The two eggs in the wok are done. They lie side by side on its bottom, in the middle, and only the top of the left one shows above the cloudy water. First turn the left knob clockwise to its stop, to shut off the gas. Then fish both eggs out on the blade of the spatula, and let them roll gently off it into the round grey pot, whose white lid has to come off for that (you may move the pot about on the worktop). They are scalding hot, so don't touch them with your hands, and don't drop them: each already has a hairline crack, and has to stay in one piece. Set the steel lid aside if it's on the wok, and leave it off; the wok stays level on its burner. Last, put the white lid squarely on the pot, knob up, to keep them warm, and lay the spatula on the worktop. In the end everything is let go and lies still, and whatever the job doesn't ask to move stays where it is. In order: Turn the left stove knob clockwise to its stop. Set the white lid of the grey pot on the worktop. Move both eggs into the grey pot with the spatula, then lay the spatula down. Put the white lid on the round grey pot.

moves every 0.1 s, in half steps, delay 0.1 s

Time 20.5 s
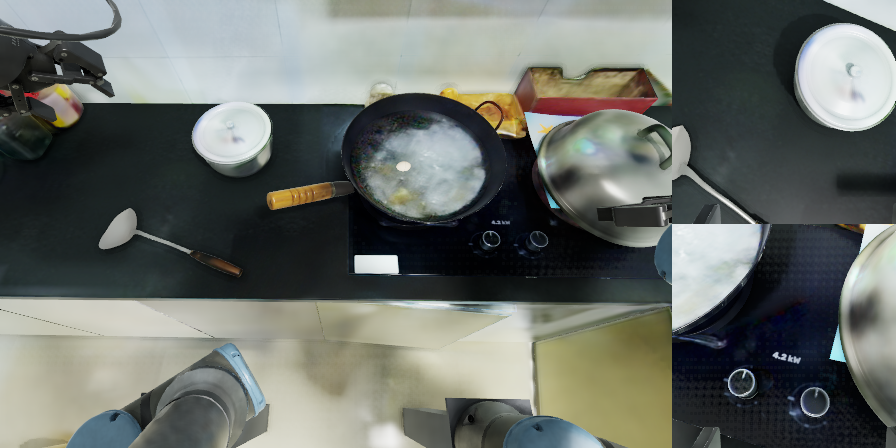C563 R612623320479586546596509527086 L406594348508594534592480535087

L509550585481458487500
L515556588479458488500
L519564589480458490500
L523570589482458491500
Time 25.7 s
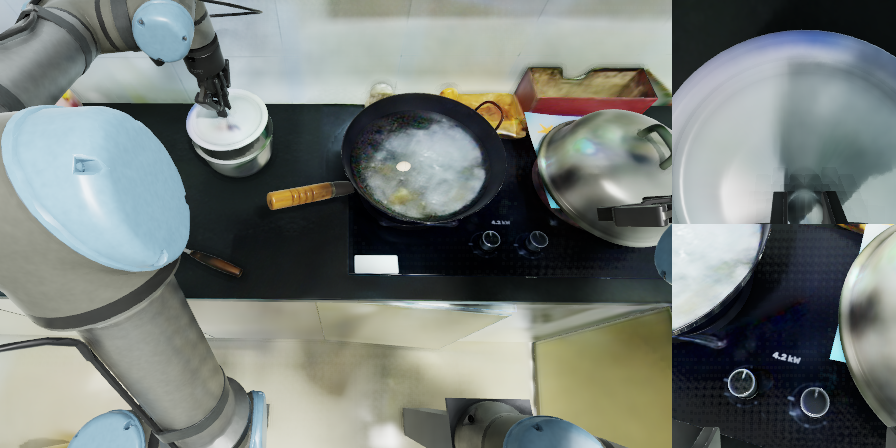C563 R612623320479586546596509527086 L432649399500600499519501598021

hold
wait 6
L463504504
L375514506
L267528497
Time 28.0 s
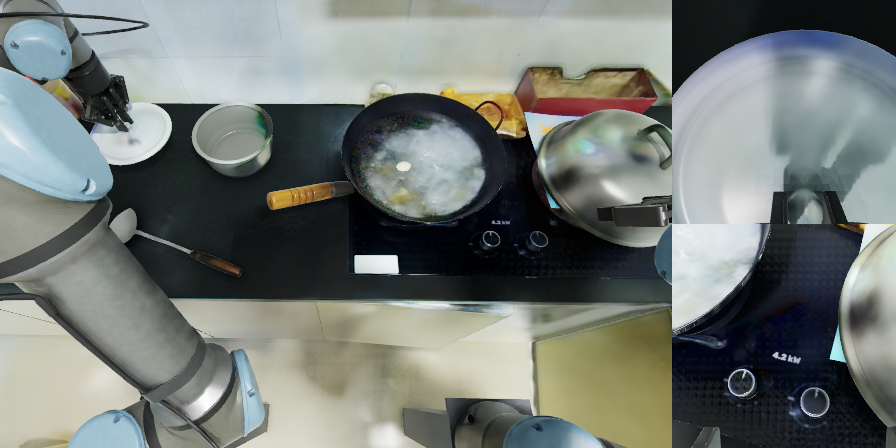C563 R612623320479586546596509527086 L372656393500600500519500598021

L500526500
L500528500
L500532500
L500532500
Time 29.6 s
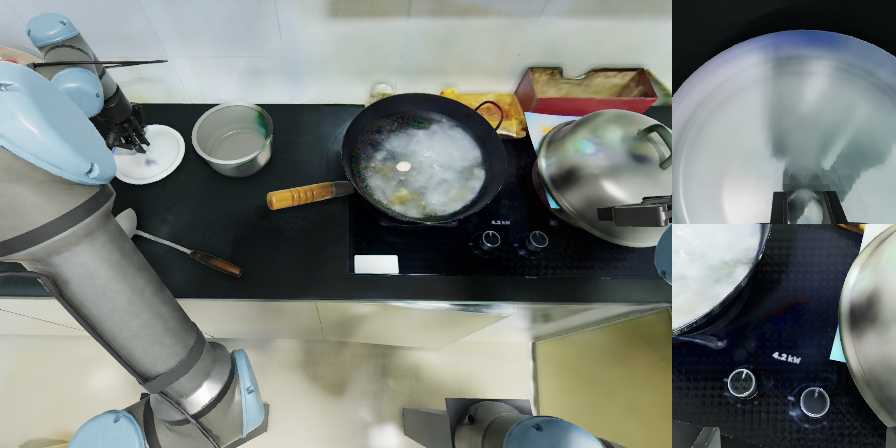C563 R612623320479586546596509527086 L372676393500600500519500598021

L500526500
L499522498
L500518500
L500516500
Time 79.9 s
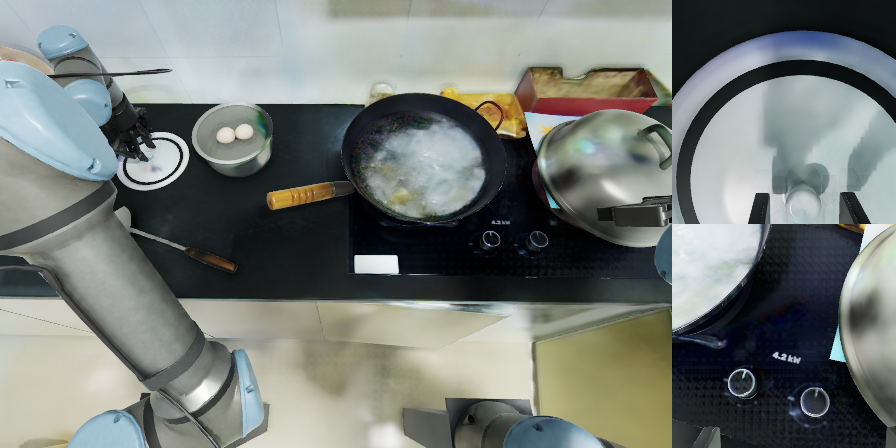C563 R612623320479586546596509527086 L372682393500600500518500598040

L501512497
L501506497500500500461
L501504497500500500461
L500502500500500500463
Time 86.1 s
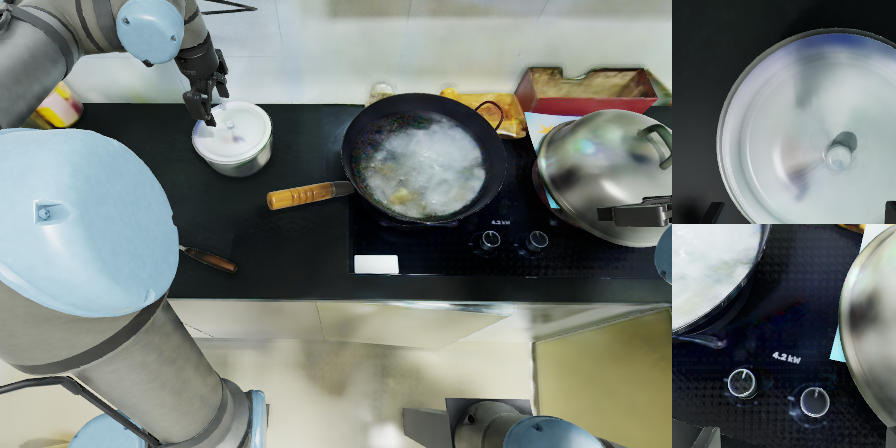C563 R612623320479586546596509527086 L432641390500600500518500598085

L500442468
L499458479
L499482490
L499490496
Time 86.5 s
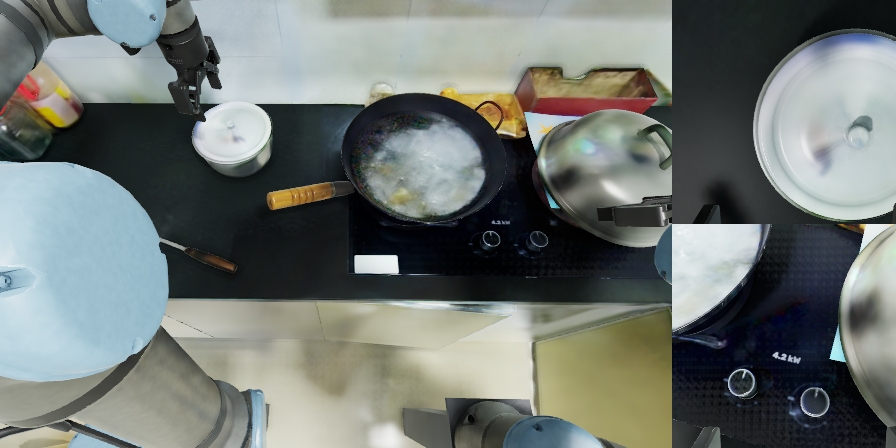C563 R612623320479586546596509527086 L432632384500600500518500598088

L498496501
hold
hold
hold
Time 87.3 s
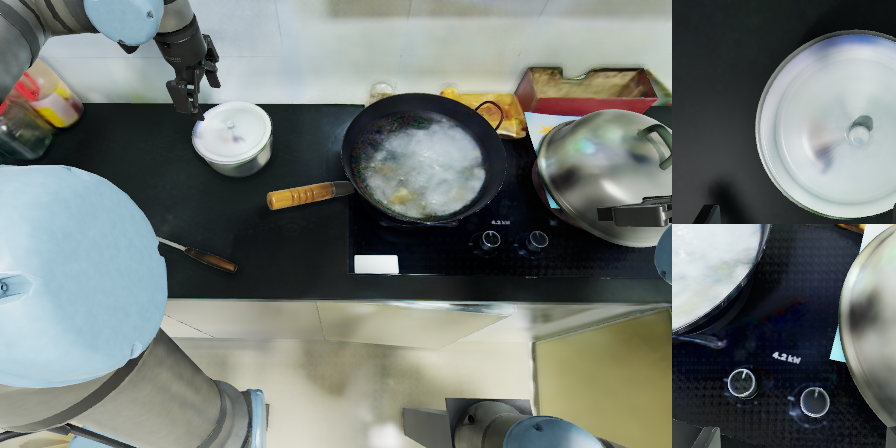C563 R612623320479586546596509527086 L431631384500600500519500598088

hold
hold
hold
hold
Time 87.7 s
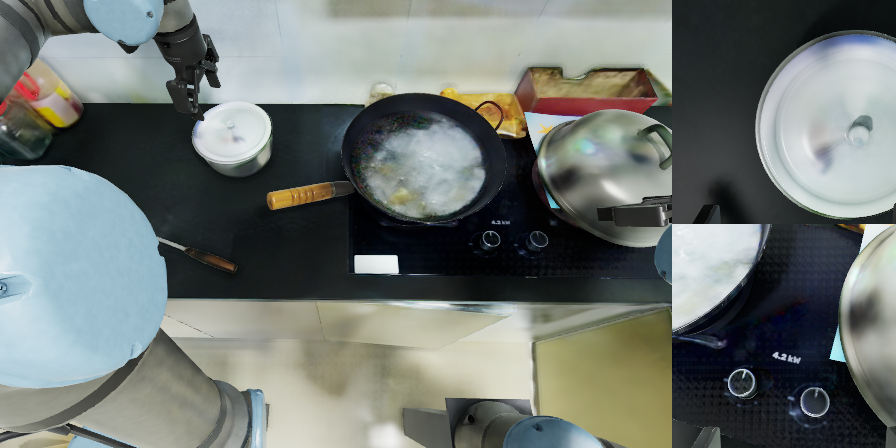C563 R612623320479586546596509527086 L431631384500600500519500598088

done
